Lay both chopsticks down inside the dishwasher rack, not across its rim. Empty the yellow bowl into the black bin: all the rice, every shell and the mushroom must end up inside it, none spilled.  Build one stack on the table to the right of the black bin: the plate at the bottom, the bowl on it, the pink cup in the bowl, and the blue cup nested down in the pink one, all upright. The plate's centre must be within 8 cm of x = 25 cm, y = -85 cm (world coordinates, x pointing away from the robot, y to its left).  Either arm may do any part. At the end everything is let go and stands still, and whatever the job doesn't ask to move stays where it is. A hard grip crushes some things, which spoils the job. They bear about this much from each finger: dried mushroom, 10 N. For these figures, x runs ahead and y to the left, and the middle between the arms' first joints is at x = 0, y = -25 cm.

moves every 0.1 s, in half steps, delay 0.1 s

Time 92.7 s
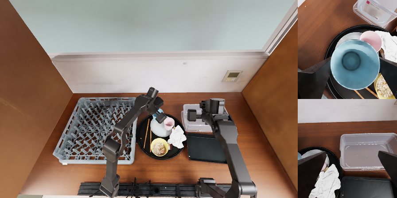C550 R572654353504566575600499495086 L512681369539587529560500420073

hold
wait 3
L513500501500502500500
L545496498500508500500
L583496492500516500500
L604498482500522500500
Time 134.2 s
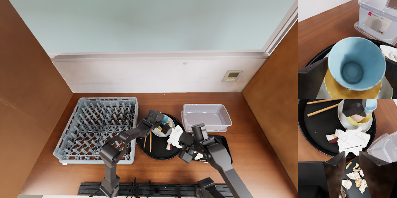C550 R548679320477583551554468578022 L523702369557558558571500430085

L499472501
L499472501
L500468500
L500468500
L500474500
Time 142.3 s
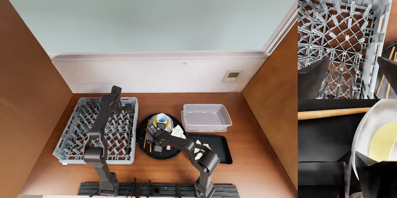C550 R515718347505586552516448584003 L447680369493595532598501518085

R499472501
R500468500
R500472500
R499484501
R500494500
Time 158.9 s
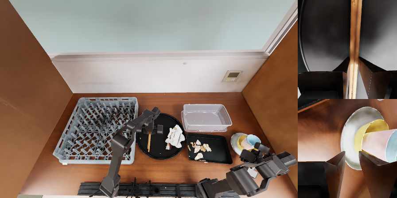C550 R648707307521585549549448570022 L497724351499600498600501492014

L499500501500500500492
L500502500500500500494
L501500499500500500495
L501500499500500500495
L500500500500500500495
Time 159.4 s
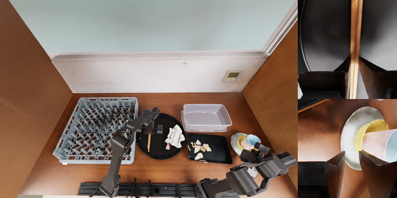C550 R648707307521585549549448570022 L496724351498600498600502492011

L500488500500500500505
L500476500
L501478501
L503476503
L501472501
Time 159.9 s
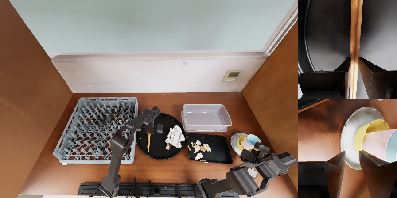C550 R648707307521585549549448570022 L496721351498600498600502492011

L501478501
L501490501
L501496501
hold
L501496501
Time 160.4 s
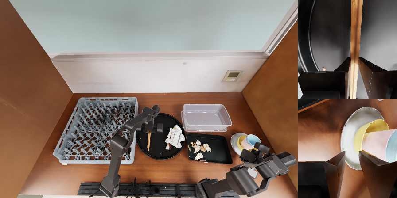C550 R648707307521585549549448570022 L496718351498600498600502492011

L501496501
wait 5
L497486503
L490448507
L480406506
L470382503
L470388494
L477422492
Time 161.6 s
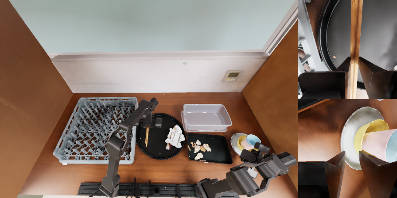C550 R648707307521585549549448570022 L492699352498600498600502492011

L490468496
L499494499
hold
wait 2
L485502508
L447504525500498500500
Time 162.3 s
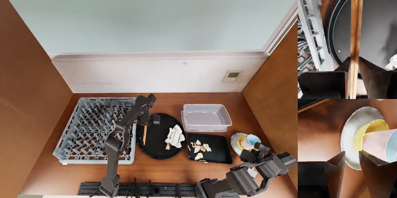C550 R648707307521585549549448570022 L490692352498600498600502492011

L397504544500494500500
L355504551500494500500
L331504545500494500500
L323506530500494500500
L335506514500492500500
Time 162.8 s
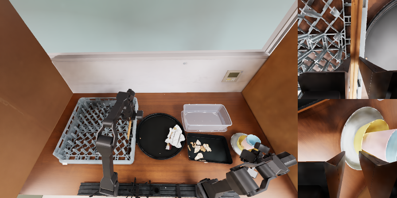C550 R648707307521585549549448570022 L459693362499600498600501497011

L366504501
L416502496
L467502497
L496500499
hold
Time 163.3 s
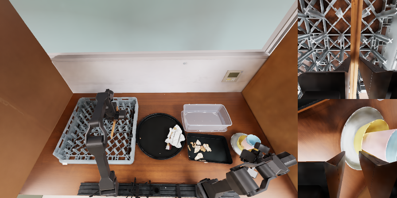C550 R648707307521585549549448570022 L435694362499600498600501499011

hold
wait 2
L497512500
L499524501
L497530500
L499522501
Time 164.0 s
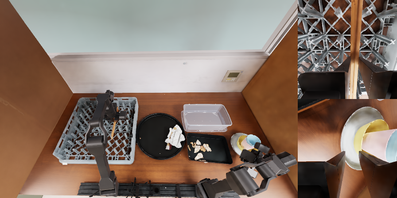C550 R648707307521585549549448570022 L435697362499600499600501500011

L500522500
L500526500
L500532500
L499530501
L499530499
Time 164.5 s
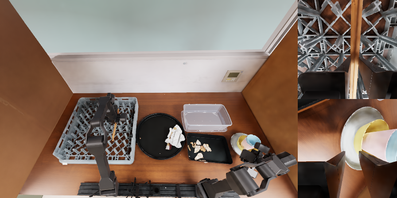C550 R648707307521585549549448570022 L435703362499600499600501500011

L499524499
L500524500
L499526501
L500530500
L500520500
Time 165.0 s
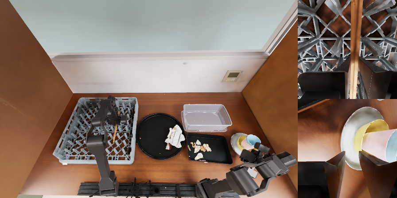C550 R648707307521585549549448570022 L435710362499600499600501500011

L500508500500498500514
L500500500500498500508
hold
L500500500500500500495
hold
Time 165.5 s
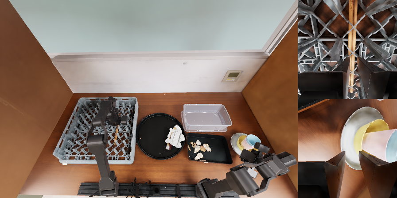C550 R648707307521585549549448570022 L435712362499600499600501500016

hold
hold
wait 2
L500488500
L500476500
L500470500
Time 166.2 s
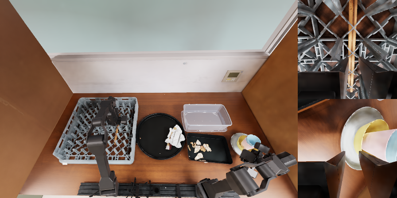C550 R648707307521585549549448570022 L435710362499600499600501500017

L500476500
L500476500
L500472500
L500468500
L499470501
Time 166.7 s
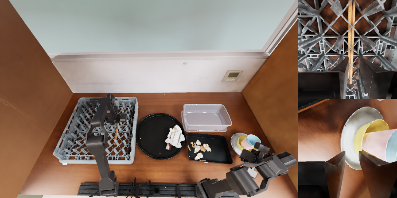C550 R648707307521585549549448570022 L435704362499600499600501500017

L500470500
L500472500
L500472500
L500472500
L500470500
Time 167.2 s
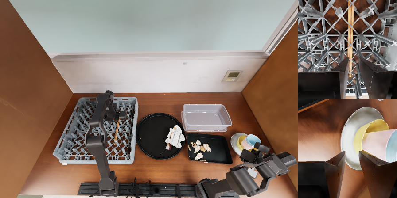C550 R648707307521585549549448570022 L435696362499600499600501500017

L500480500
L500492500
hold
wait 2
R490500493499498501500
R460496479494494503500
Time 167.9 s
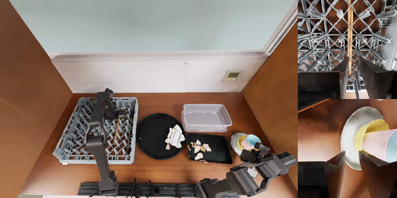C550 R647707307521585549549448570022 L435693362499600499600501500017

R421494459490490505500
R386496444486484506500
R364502435482482508500
R353510435482480511500
R356518441483480512500
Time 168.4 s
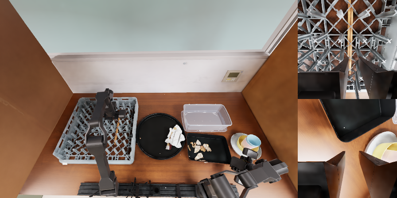C550 R623706295511590542542457580022 L435693362499600499600501500017

R372524450488480510500
R399524462490484507500
R438516478495490506500
R474508493
R494502497
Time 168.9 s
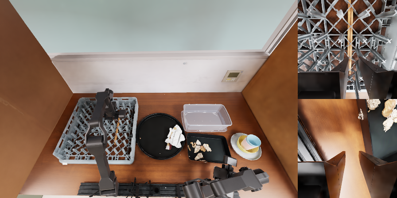C550 R598710286500593536534467588022 L435693362499600499600501500017

hold
hold
hold
hold
hold
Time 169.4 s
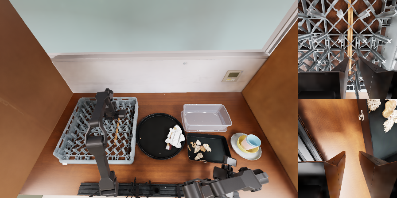C550 R598710285500593536534467588022 L435693362499600499600501500017

hold
hold
hold
hold
hold
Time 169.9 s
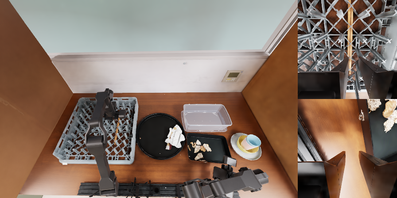C550 R598710285500593536534467588022 L435693362499600499600501500017

hold
hold
hold
hold
hold
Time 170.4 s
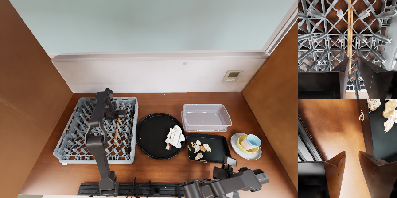C550 R598710285500593536534467588022 L435693362499600499600501500017

done
